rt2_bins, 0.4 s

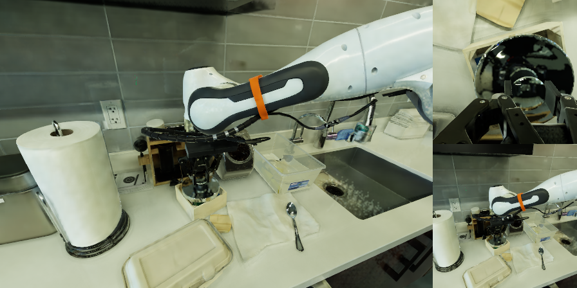R 744 205 107, -3 1 -100, 27 96 0, 42. Camera 320 457 496, 71 -53 -46, -58 -81 2

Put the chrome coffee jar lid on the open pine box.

0 128 128 129 128 128 128 248
